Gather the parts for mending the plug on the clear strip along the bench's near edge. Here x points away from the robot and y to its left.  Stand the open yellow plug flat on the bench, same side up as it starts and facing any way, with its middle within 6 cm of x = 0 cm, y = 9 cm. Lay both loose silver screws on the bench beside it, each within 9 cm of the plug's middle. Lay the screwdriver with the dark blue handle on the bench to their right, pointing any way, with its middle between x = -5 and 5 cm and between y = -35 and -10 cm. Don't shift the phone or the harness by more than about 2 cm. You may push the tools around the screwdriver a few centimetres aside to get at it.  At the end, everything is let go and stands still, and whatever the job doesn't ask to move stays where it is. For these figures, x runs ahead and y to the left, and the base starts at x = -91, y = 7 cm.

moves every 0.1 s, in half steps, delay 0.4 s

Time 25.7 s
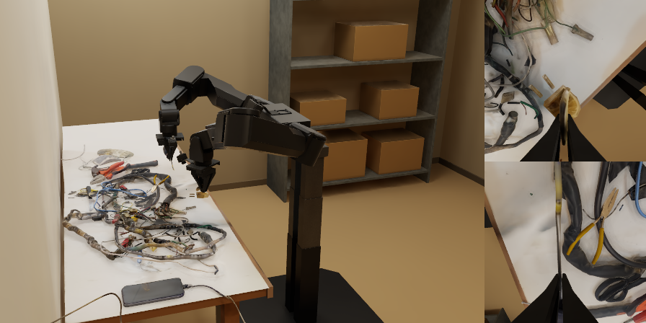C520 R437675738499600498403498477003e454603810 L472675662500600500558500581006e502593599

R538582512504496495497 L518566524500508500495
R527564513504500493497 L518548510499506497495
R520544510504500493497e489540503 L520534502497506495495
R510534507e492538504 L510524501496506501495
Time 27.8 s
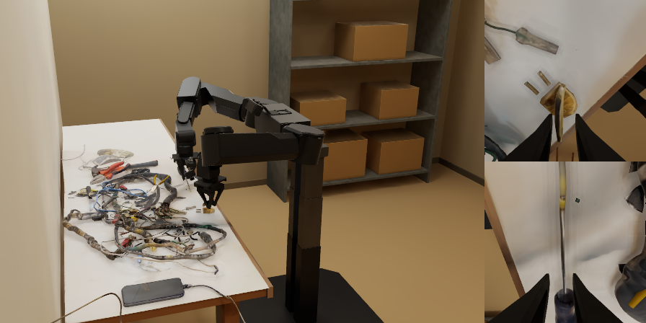C520 R450693740503600501403503476025e451613812 L477690671502600499561499579025e488604606

R495426496496500505500 L489430501502498507500e532476485
R490470497496500507500 L487472500503496505500e512502489
R497496501 L497500503
R499496502e506490502 L496498501
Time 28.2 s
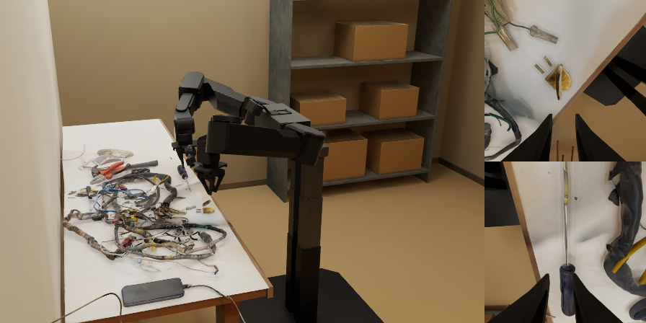C520 R450677740503600502403503476025e454608813 L478674671503600499562499578025e493597604

R499496502 L496498501
R499496504 L496498499
hold
hold
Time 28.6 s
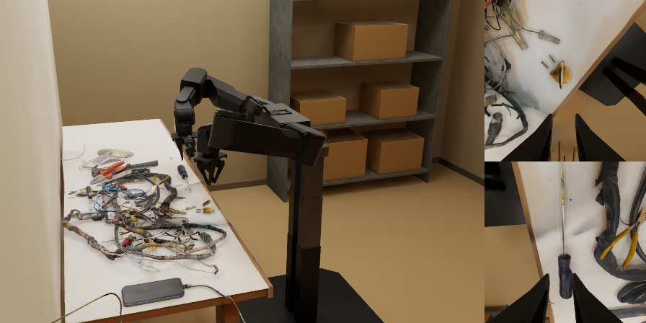C520 R448674739500600499403500476025e456605814 L477671671501600499562500578025e496595603

hold
hold
hold
hold
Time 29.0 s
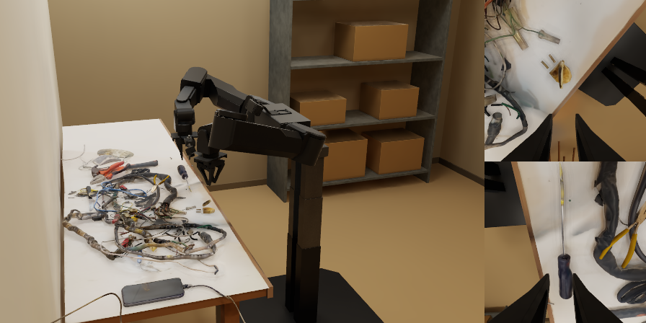C520 R448673739500600500403500476025e456604814 L477671671501600500562500579025e496595603

hold
hold
R493502523 L501496484
R486504544500502500500 L503492465
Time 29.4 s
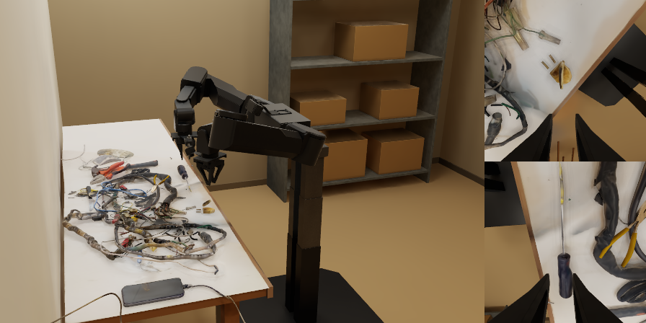C520 R448673739500600500403500476025e458605816 L476671671501600500561499579025e497595601

R474506563500508500500 L498488445
R468504568500508500500 L499488437
R463504570499508502500 L499488435497496503500
R465504571499510502500 L499488437e568480471
R465504571500510500500 L498488439e566476477
R465504573499508502500 L496486438497496503500
